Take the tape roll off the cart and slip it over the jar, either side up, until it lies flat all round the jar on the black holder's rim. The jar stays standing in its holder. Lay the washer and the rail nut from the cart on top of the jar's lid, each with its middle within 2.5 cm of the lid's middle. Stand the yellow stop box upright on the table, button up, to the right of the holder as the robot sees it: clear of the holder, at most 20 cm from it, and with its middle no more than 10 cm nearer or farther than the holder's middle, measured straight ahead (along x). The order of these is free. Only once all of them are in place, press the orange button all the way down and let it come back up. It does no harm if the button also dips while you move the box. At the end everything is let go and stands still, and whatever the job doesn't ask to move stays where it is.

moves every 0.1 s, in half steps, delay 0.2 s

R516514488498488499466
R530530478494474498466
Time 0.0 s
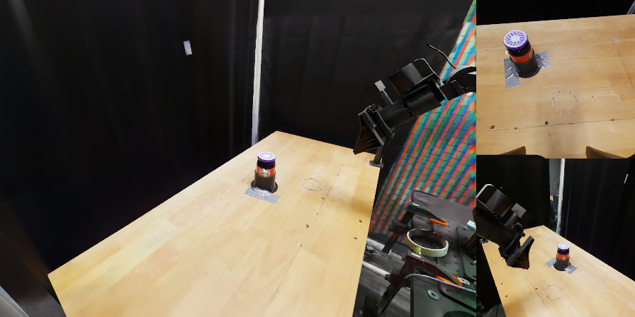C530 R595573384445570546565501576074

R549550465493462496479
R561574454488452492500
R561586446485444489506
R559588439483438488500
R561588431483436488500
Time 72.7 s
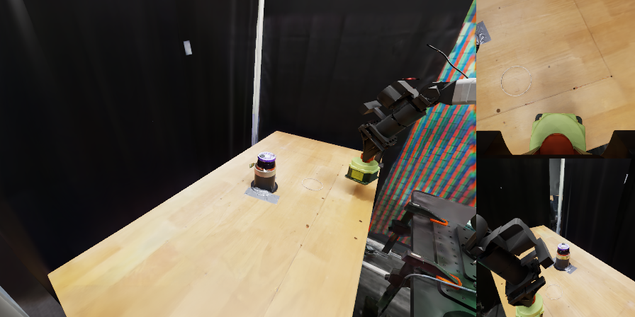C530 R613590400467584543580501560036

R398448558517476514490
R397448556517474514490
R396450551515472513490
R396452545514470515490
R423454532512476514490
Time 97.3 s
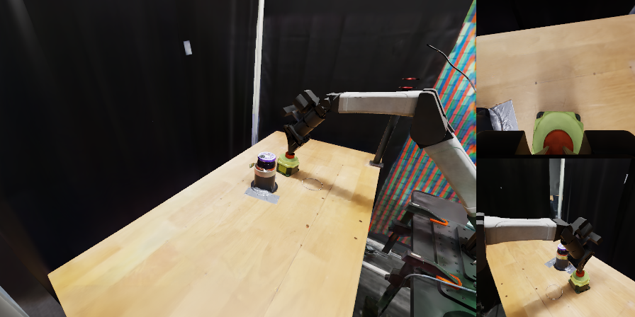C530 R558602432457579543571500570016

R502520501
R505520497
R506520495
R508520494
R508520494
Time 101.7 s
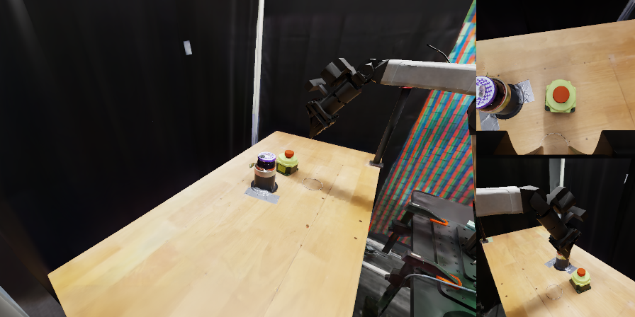C530 R571576416456578544571500570031

R499504502
R499504502
R499504502
R499504502
hold
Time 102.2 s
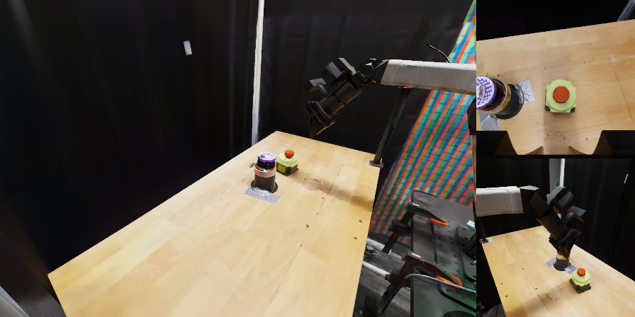C530 R571576416456578544571500570031

done
